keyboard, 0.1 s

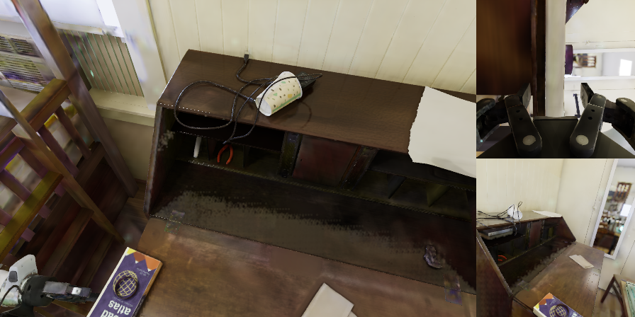R -381 865 179, 100 1 -7, 0 -100 -3, 65. Camera 866, 0 81 59, 100 0 0

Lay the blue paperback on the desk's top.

-
